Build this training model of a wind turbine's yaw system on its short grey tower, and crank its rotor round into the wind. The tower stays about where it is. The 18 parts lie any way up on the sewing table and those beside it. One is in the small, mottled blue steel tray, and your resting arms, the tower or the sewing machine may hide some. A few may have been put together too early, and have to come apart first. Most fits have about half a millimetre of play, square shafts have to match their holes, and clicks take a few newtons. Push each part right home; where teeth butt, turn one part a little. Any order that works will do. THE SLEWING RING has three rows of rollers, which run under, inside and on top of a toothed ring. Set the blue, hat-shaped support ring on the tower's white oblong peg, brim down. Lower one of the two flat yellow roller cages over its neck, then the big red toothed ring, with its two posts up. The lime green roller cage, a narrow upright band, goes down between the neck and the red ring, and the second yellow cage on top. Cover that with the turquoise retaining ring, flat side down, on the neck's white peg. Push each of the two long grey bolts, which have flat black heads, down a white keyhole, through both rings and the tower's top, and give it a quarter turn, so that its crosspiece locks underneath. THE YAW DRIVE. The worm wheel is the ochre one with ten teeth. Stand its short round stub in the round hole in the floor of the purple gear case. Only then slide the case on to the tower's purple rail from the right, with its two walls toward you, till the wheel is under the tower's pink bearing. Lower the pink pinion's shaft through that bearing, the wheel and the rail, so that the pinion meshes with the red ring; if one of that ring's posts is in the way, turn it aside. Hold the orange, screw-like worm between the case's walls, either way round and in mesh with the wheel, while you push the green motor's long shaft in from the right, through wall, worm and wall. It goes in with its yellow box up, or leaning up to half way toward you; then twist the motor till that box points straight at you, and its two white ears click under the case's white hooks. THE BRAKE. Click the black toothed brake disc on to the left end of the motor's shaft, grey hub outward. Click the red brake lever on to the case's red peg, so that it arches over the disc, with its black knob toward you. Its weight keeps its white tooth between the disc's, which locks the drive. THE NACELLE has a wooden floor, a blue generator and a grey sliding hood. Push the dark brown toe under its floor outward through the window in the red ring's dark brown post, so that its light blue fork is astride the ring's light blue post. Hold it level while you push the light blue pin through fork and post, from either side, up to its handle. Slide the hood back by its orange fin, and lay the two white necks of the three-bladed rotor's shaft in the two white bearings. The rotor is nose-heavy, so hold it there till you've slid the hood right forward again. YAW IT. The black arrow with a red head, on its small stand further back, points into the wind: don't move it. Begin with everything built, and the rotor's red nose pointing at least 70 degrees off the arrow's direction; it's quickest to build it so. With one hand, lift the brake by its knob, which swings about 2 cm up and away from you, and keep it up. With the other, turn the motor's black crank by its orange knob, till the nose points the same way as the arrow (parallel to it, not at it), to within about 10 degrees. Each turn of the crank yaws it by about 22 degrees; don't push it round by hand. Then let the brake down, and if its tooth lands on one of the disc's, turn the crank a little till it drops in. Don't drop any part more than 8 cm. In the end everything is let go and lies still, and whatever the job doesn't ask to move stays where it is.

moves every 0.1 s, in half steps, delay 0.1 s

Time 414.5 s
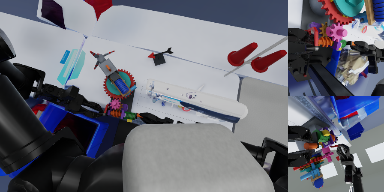C578 R491681264408510538507409540019e615624213 L444680266569566470484474405015e406561289

R494506469
R495512464
R495512466
R495520472
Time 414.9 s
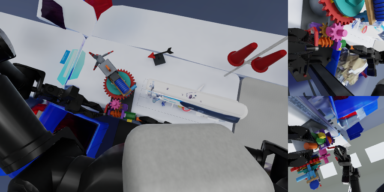C578 R490682259408510538507409540019e615625211 L444680266569566470484474405015e406561289

R496524478
R496530478
R498528484
R500528492
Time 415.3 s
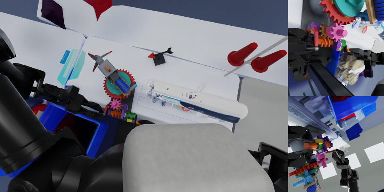C578 R489686255408510538507409541019e614626211 L444680266569566470484474405015e406561289

R499530498
R501534502
R501528504
R503524510
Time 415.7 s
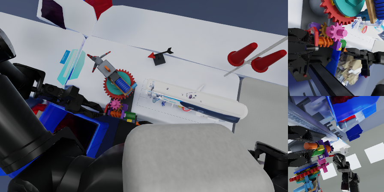C578 R489691254408510538507409541019e612629211 L444680266569566470484474405015e406561289

R502524516
R503526520
R503522520
R504514524
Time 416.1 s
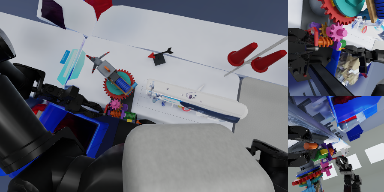C578 R489696257408510538507409541019e609631214 L444680266569566470484474405015e406561289

R505510528
R506508531
R506506530
R506498530
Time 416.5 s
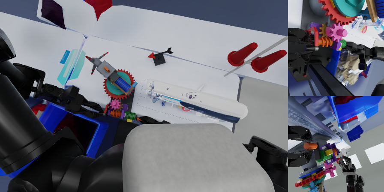C578 R490698262408510537507409541019e608631216 L444680266569566470484474405015e406561289

R506492530
R505488534
R504488532
R503482526
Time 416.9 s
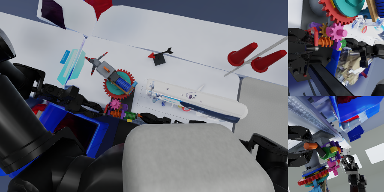C578 R491697266408510537507409542019e608630218 L444680266569566470484474405015e406561289

R504476522
R504472522
R503472518
R501470510
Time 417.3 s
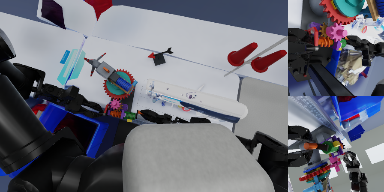C578 R492693270408511537506409541019e609629219 L444680266569566470484474405015e406561289

R501468504
R501464502
R499470498
R498472492
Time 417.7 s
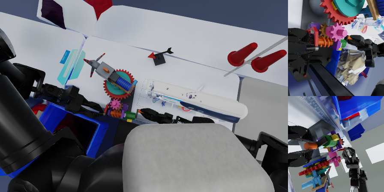C578 R492688271408511538506409541019e612626218 L444680266569566470484474405015e406561289

R498474484
R497472480
R497478482
R496484478
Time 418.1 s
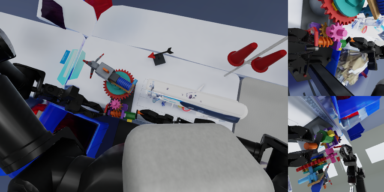C578 R491683268408510538507409541019e614625216 L444680266569566470484474405015e406561289

R495488472
R496490468
R494492470
R494500470
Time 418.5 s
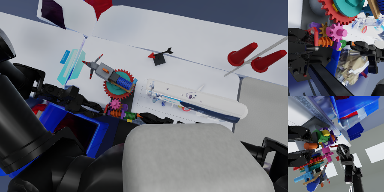C578 R491681264408510538507409541019e615624214 L444680266569566470484474405015e406561289

R496506468
R495510464
R496512468
R495518474
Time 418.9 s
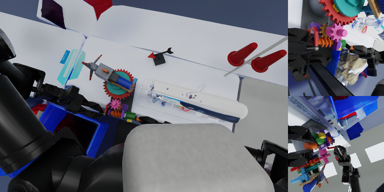C578 R490682259408510538507409540019e615624212 L444680266569566470484474405015e406561289

R496524476
R496530478
R497528482
R500528492
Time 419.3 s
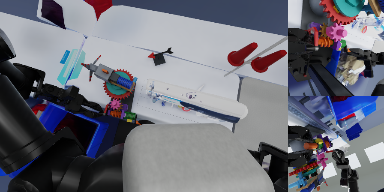C578 R489686255408509538507409541019e614626211 L444680266569566471484474405015e406561289

R501532498
R501534502
R501530504
R503526510
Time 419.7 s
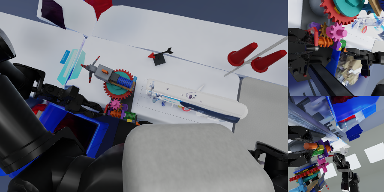C578 R489691254408510538507409541019e612629212 L444680266569566471484474405015e406561289

R504524515
R503526520
R503522520
R504514524
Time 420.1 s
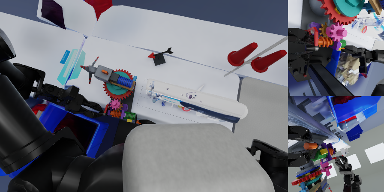C578 R489696257408510538507409541019e609630214 L444680266569566471484474405015e406561289

R505510528
R506510531
R506508530
R506500530
